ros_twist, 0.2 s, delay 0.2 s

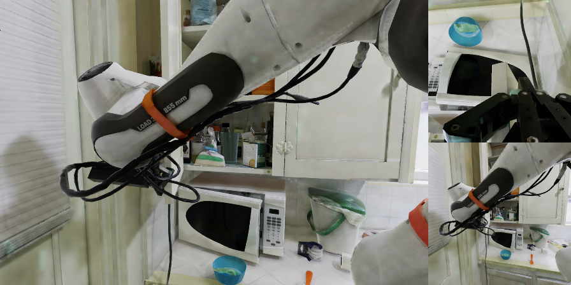R 531 223 371, 38 -46 -80, 76 65 -1, 0. Camera -64 418 568, 85 -52 -11, -52 -85 1

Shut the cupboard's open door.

twist: {linear: {x: -0.050, y: -0.123, z: 0.000}, angular: {x: -0.03, y: -0.02, z: 0.01}}
gripper: {position: 0.000}
